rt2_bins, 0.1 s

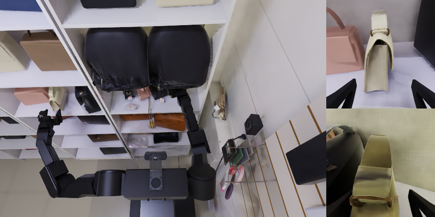R 647 -109 451, 93 34 -13, 34 -94 5, 71. L 465 660 438, 99 7 -12, 6 -99 -10, 74. Camera -140 -46 1446, 51 1 -86, -2 -100 -2

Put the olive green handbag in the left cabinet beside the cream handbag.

0 128 128 128 128 127 126 179 128 128 129 128 128 128 67
